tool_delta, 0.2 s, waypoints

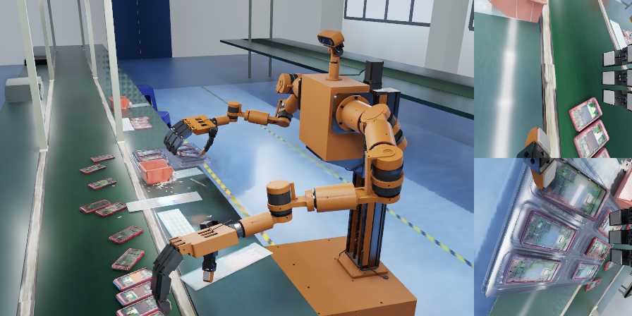R -233 803 2325, -8 98 19, 98 12 -18, 114, tips -131 -35 144, -227 -163 111, -205 -196 107, -177 -222 95. L -105 754 1050, 25 97 -6, -31 2 -95, 115, tips -129 40 142, -208 171 112, -183 201 109, -152 225 99. Base. Camera 872, 0 34 94, 100 0 0

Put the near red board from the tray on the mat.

R500501500500500500500t500501500i501500501m500500500r500500500 L500500500500500500499t500500500i500500500m500500500r500500500 B500500500
